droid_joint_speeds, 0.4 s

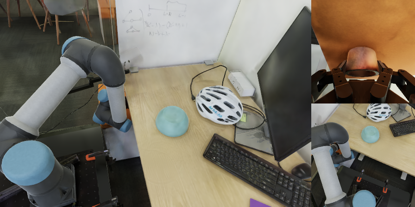R joints -138 -19 107 -219 -112 204, 459 -447 -189, 13 -70 -70, 98 18 0, 59. Camera -326 -231 740, 62 -28 -73, -32 -94 8

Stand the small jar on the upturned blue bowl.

[0.02, -0.06, 0.08, -0.01, 0.01, -0.01, 0.77]
